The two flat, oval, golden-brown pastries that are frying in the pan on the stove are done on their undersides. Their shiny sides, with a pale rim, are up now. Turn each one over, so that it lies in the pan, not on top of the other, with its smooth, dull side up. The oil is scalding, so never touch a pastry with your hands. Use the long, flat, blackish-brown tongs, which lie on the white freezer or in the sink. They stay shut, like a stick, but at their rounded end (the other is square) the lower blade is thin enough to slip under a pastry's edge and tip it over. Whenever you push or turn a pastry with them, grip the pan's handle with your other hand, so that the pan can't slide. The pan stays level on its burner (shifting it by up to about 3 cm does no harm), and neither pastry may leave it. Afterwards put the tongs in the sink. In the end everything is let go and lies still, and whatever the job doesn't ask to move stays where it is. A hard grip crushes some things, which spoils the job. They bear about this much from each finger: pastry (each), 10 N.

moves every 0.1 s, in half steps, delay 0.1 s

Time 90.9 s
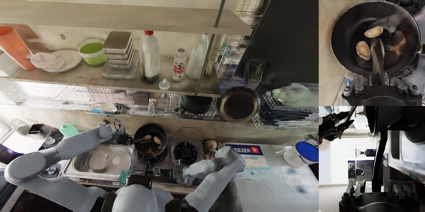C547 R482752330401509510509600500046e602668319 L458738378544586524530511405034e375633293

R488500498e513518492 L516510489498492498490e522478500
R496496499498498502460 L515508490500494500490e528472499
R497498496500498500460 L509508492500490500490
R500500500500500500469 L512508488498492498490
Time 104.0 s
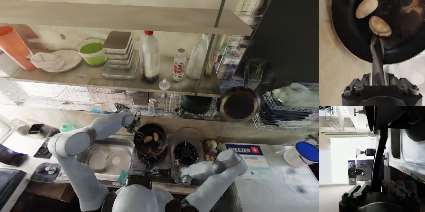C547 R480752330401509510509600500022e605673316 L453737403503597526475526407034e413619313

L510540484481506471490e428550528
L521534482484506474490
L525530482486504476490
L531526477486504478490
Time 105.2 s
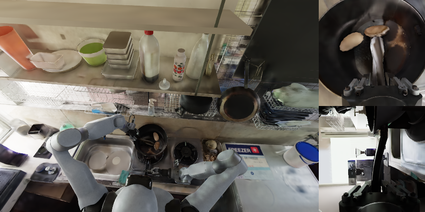C547 R480752330401509510509600500022e605673316 L469753392543590501475513404034e394637325

L529498481493502497490
L520482487495502495490
L513470490498500490490
L511460492497500496490
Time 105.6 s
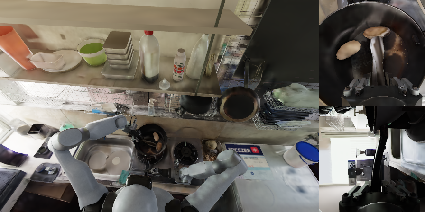C547 R480752330401509510509600500022e605673316 L473752389547588497475511404034e394638326

L516454489496500503490
L523452490501500506490
L523456490503498508490
L524462484504500510490
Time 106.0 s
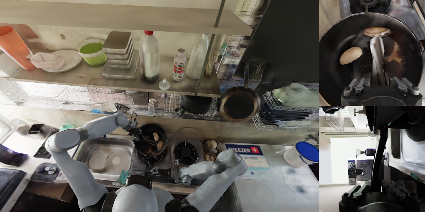C547 R480752330401509510509600500022e605673316 L476744388545589497475509403034e395635323

L522466484504502510490e512482488
L507470493501500506490e500490490
L492472501501500504490
L478476512
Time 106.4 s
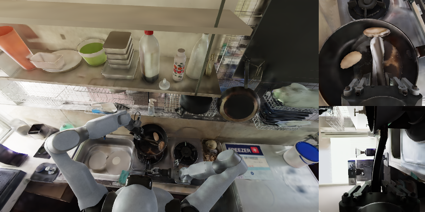C547 R480752330401509510509600500022e605673316 L478738386540592498475509404034e397631320

L473478519503498504490
L453480512502492502490
L436480506502486498490
L433484501499484494490
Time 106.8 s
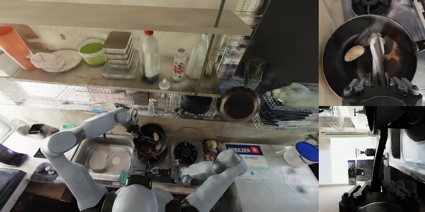C547 R480752330401509510509600500022e605673316 L471734388539592501478510403034e394631317

L435486496499484494490e439520461
L435486498499484494490e441522461
L443486497499486494490
L465492498500492498490
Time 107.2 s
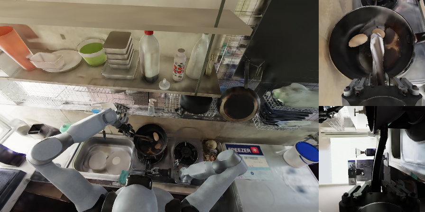C547 R480752330401509510509600500022e605673316 L457731389542590505489510401034e383634309

L473492498500494498490
L471492497500492498490
L467494499500492498490
L475494498500494498490
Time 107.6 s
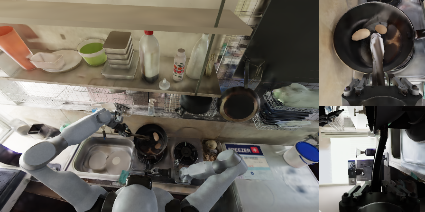C547 R480752330401509510509600500022e605673316 L451729389543590507495510401034e378635305

L481496497
L486496498500496498490e482512491
L488496498e485512492
L489496498500496498490
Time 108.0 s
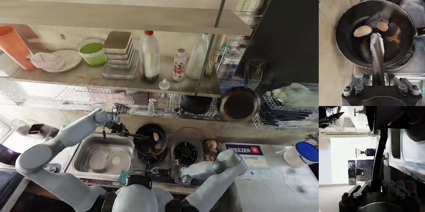C547 R480752330401509510509600500022e605673316 L447729389544589508498510400034e375637302

L490494500
L488496500
L492498499
L496498501
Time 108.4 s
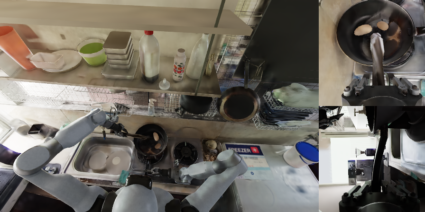C547 R480752330401509510509600500022e605673316 L445728389544589509500510400034e374638301

hold
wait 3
R500500500500500500538 L477492483500496500490
R500500500500500500538 L452486467500492500490
R500500500500500500532 L441482461500492500490
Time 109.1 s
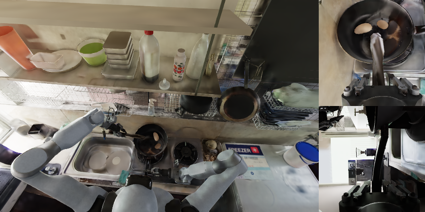C547 R479752330401509509509600500035e605673316 L441727387544589510502510401034e372639297

R502502500500500498513 L463488472
Re511506490 L461492474500494498490
Re512510488 L448496466499492496490
L439494463499490496490e454552439
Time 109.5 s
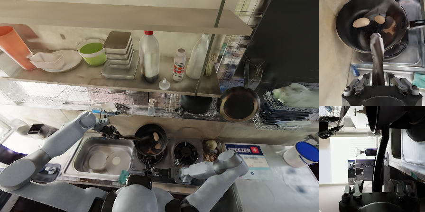C547 R480752330401509509509600500057e606673315 L431724381544589511506510401034e365643287

L440504467499488492490e454564443
L441514473498488488490
L439524473498488486490
R518500497 L442528479497486484490
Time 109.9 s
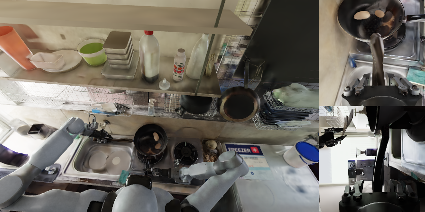C547 R480752330401509510509600500057e607673314 L418726374548586514514508401034e357655275

R538498496 L443534485497486484490
R547496501 L441540487497486484490
R533498503 L458528491498488488490
R533494501 L460534492498488490490
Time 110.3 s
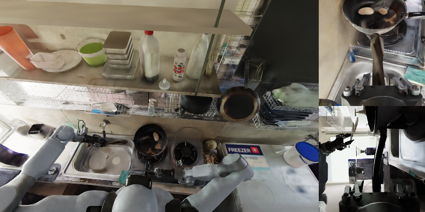C547 R486752329401509509509600500057e610671309 L407733371556581517523504403034e353662267

R542488495 L458542493500490488490
R546486495 L450554490496488486490
R545484491 L457560495496488488490e501498504
R544480487 L464566500499490492490e498502511
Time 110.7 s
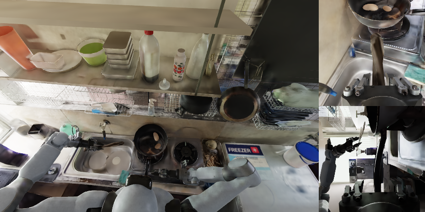C547 R494750327401510509510600500057e614668301 L399742369562576520530501405034e353663264

R542478487 L471568497497492492490
R541480487 L480570501497496494490
R539480488 L487572506
R539480488 L491576506
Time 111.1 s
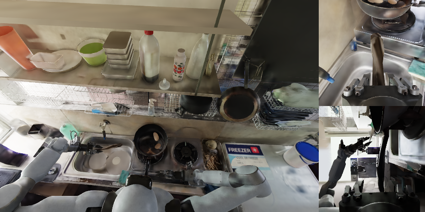C547 R502746324401510509510600500057e617664291 L395755370564574522533499406034e352666267

R525486492 L494548503e497512519
R510494498 L494550503e497514519
R502496500 L496560511
L495576509
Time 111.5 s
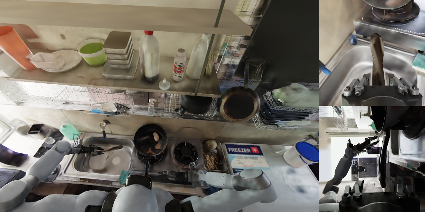C547 R507744322401510509510600500057e617660286 L393767371564574522534499406034e351671271

L497550505
L495550505
L495562509
L497576507
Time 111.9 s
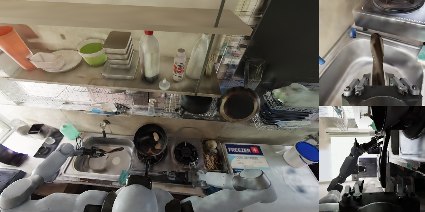C547 R507744322401510509510600500057e617660286 L393779372564574522533499406034e349679274

L495552505
L493552507
L494562511
L497574509
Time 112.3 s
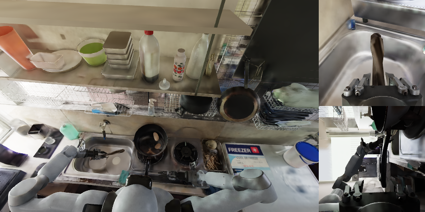C547 R507744322401510509510600500057e617660286 L392791373564574522533499406034e349688277

L495550507
L495552507
L493562509
L497574509
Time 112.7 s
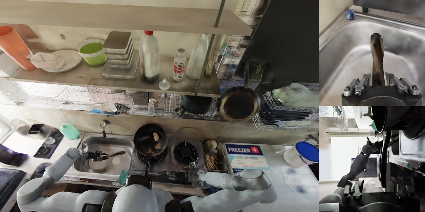C547 R507744322401510509510600500057e617660286 L392803375564574522533499406034e349699280

L493550507e508556501
L493550509e510558498
L492560511
L495568507
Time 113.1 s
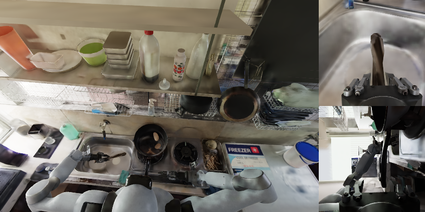C547 R507744322401510509510600500057e617660286 L392816376564574522533499406034e351711281

L495562505
L495556505
L496542503
L496534503e514536500
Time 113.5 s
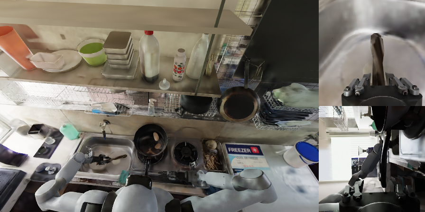C547 R507743322401510509510600500057e617660286 L392828376564574522533499406034e354722284

L496530503e514534500
L498530502
L496524501
L496518503
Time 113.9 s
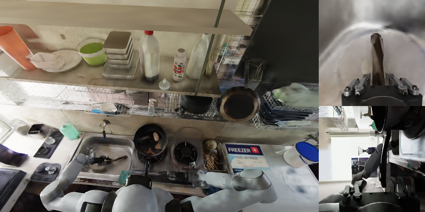C547 R507743322401510509510600500057e617660286 L392834376564574522534499406034e357728284

L498512500
L498510500
L498510500
L498512500
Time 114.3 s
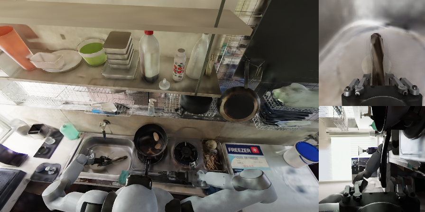C547 R507743322401510509510600500057e617660286 L391837377564574522534499406034e358730285

L498512500
L498512500
L498508500
L498504498500498500533
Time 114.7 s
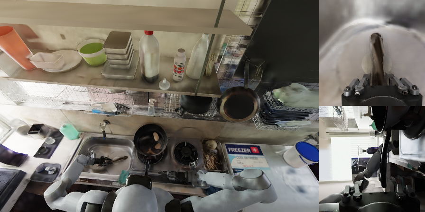C547 R507743322401510509510600500057e617660286 L391839377564573522534499406034e359731286

L498502500500498500533
L500502498500498500529
L500500500500500500512
hold
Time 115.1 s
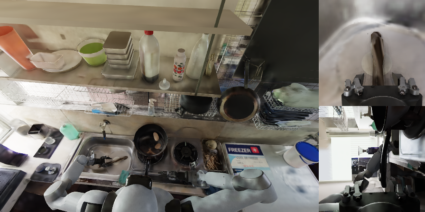C547 R507743322401510509510600500057e617660286 L391839377564573523534499406064e359731286

hold
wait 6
L487476496
L476454490
L468436489
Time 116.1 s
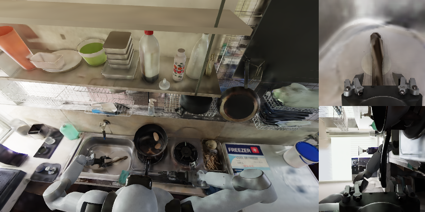C547 R507743322401510509510600500057e617660286 L390836376564573523534499406066e358729285

L473432486
L475422486
L475414486
L478410487
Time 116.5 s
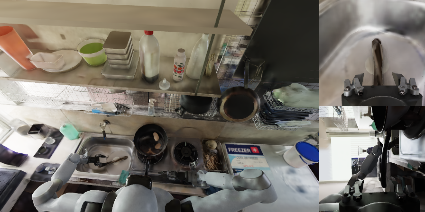C547 R507743322401510509510600500057e617660286 L383822374564573523535499406066e353717281

L477412485e483428481
L477414485e485424484
L478412487
L486448490
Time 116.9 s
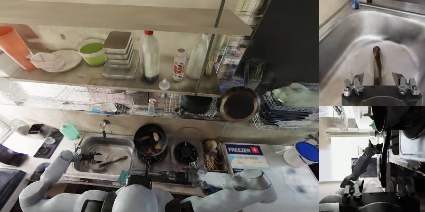C547 R507743322401510509510600500057e617660286 L378803372564573523535499406066e349702278

L497488492
L509506491
L505502495
L503500495
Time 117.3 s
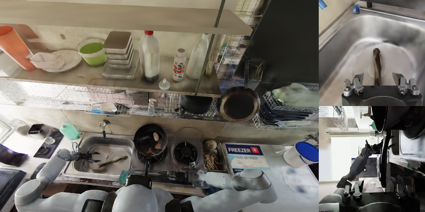C547 R507743322401509509510600500057e617660286 L376799372564573523535499406066e349696278

L504500497
hold
hold
hold
hold
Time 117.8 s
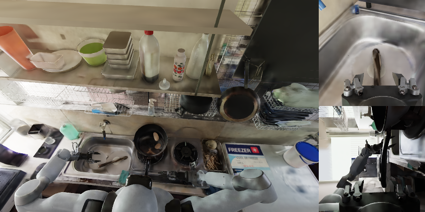C547 R507743322401509509510600500057e617660286 L377799371564573523534499406066e349696278

hold
hold
hold
hold
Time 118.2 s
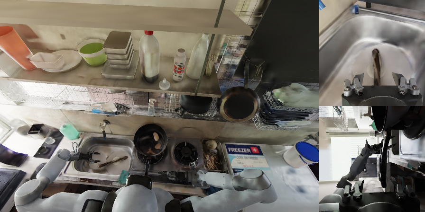C547 R507743322401509509510600500057e617660286 L377799371564573523534499406066e349696278

hold
hold
hold
hold
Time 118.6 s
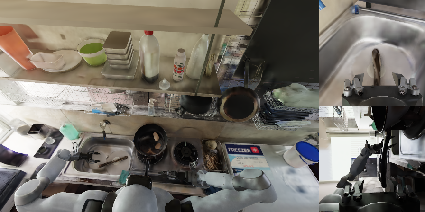C547 R507743322401509509510600500057e617660286 L377799371564573523534499406066e349696278

hold
hold
hold
hold
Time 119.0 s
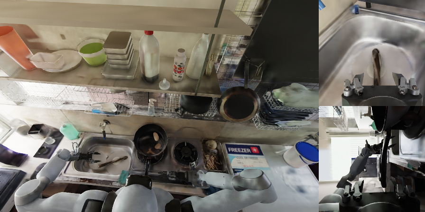C547 R507743322401509509510600500057e617660286 L377799371564573523534499406066e349696278

done
